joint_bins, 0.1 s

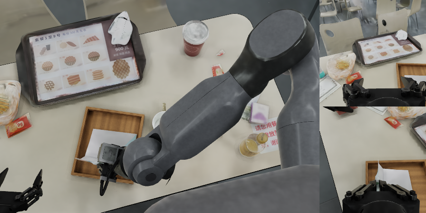R joints 25 76 -91 119 111 -20 42, 280 152 125, 19 46 -87, 93 -37 1, 9. L joints 117 -69 -73 -137 -24 34 32, 289 330 216, 77 -22 -60, -27 -96 0, 89. Camera 111 10 1080, 30 -7 -95, -22 -98 0

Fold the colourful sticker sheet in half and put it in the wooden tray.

129 127 127 127 126 127 124 0 128 128 128 128 128 128 128 255
